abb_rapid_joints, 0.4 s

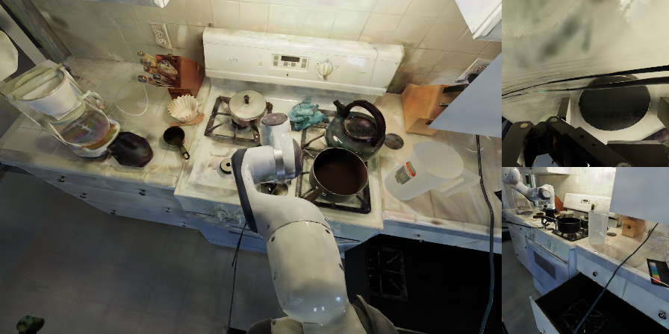R joints 25 44 -13 -76 2 109 147, 673 157 -1, -15 -17 -97, 75 -66 0, 86. Camera 331 209 804, 46 8 -89, 17 -99 0
MoveAbsJ [24.8,44.4,-13.0,-75.6,1.6,108.6,146.6], vmax, fine, tool0;
g_MoveTo 85.5;

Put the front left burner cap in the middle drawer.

MoveAbsJ [25.2,43.7,-13.4,-77.6,1.8,110.9,145.0], vmax, fine, tool0;
g_MoveTo 85.8;
